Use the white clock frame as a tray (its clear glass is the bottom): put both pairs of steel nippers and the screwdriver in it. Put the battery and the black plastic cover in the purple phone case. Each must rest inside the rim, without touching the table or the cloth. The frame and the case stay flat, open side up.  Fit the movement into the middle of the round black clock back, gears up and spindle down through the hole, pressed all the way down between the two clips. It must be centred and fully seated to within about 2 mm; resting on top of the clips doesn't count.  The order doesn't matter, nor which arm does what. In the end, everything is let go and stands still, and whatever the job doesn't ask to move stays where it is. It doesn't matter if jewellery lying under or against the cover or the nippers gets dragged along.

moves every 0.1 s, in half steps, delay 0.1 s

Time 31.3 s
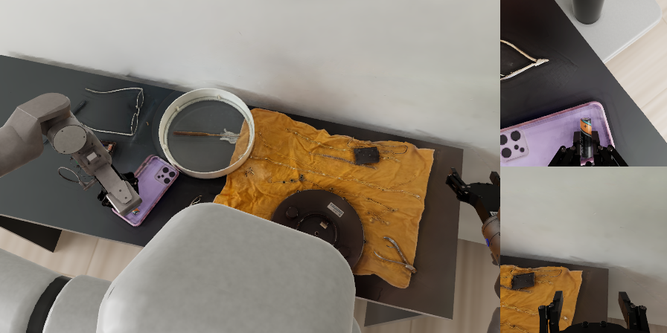C569 R610711329508557582600500490070e581693201 L437750325524593471424499435013e375647290

L502508500
L500504502
hold
hold
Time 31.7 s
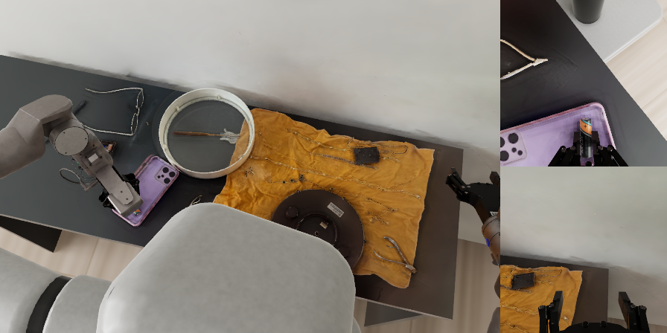C569 R610711329508557582600500490070e581693201 L437752325524593471424499435013e376648290

hold
L500500500500500500514
L500500500500500500510
L500500500500500500508
hold
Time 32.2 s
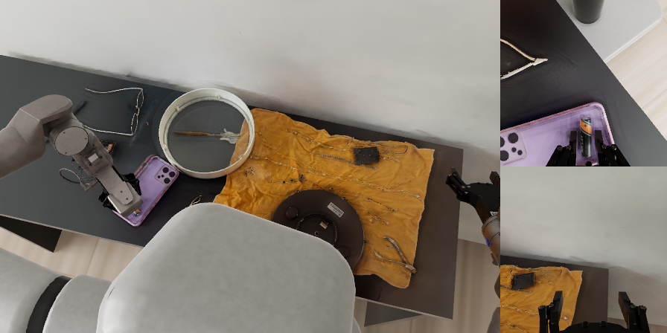C569 R610711329508557582600500490070e581693201 L437752325524593471424499435022e375647290

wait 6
L500472500
L500446500
L497438515504500499540
L494444521504500499540
